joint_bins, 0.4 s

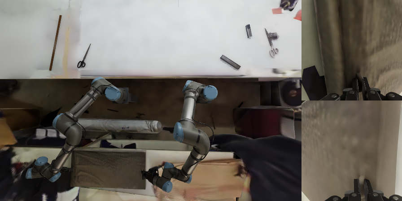R joints 72 -144 -65 -41 48 153, -709 157 76, -1 70 -71, 1 -71 -70, 10. L joints -305 -159 -25 -98 130 -215, -712 849 76, -21 -63 -75, 1 -77 64, 10. Camera -101 -12 1283, 4 8 -100, 0 -100 -8

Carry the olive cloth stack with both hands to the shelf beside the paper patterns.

128 128 128 129 128 128 1 128 129 127 128 128 128 1
